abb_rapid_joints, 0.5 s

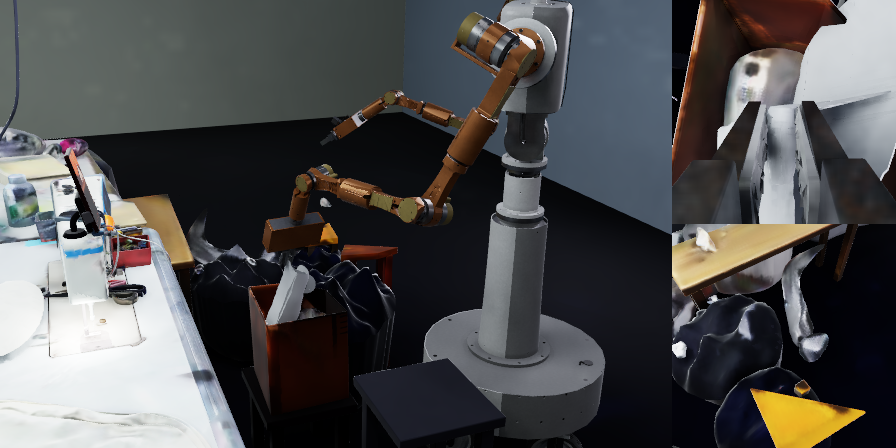R joints 116 -89 -69 -80 12 52 -8, 745 -421 105, 81 2 -58, 2 -100 0, 84. L joints 62 91 -75 -69 -24 68 19, 616 310 -65, 29 -28 -91, -70 -71 -1, 8. Base. Head 36 50. Camera -129 2131 761, 29 -89 -34, -95 -31 0
T_ROB_R: MoveAbsJ [116.1,-89.0,-68.6,-79.7,11.5,51.9,-8.3], vmax, fine, tool0;
T_ROB_R: g_MoveTo 83.8;
T_ROB_L: MoveAbsJ [62.0,91.3,-75.4,-68.9,-24.2,67.5,18.6], vmax, fine, tool0;
T_ROB_L: g_MoveTo 8.3;
Set_base [0.0,0.0,0.0];
Set_head [35.9,49.9];

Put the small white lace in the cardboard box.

T_ROB_L: MoveAbsJ [62.3,93.4,-76.5,-57.4,-28.4,59.4,23.8], vmax, fine, tool0;
T_ROB_L: g_MoveTo 0.0;
